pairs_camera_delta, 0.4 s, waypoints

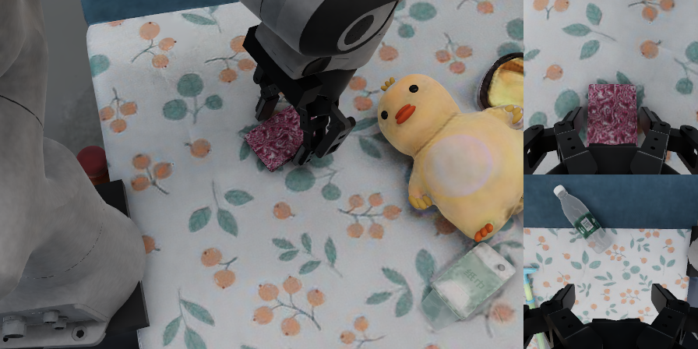R 233 363 335, 2 39 92, -98 21 -7, 85. L 26 -50 837, -30 57 76, -59 -74 33, 65. Camera 769, -1 -39 -92

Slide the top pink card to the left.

L: position x=-5 y=-9 z=-2 rotation rx=+0.0 ry=-0.1 rz=-0.1 grip=+1
